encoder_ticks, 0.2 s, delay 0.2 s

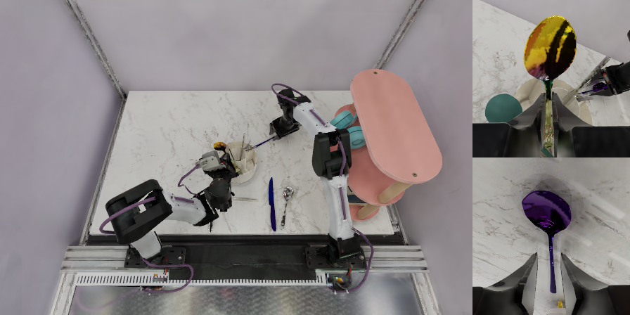R joints 15 142 122 -57 2 77, 504 -137 22, 24 4 -97, -86 -46 -23, 27. L joints -59 95 30 68 -62 -22, 313 67 169, 100 6 1, 5 -91 41, 6. Camera -144 24 956, 50 1 -87, 0 -100 -1
2217,3668,3439,1402,2076,2926,27,1378,3127,2391,2816,1342,1801,6

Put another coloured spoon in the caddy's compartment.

2214,3689,3450,1402,2081,2911,27,1376,3152,2362,2860,1341,1792,28
